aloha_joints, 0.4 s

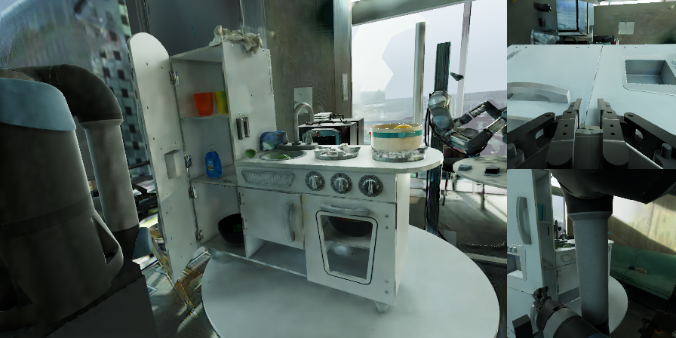R joints -129 -12 106 -259 -139 -78, 400 406 367, 98 1 -18, 18 0 98, 20. Camera -86 -367 639, 78 58 -23, 57 -81 -10
[-2.258, -0.202, 1.856, -4.518, -2.422, -1.360, 0.24]

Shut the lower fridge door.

[-2.563, -0.140, 1.910, -4.771, -2.135, -1.497, 0.24]
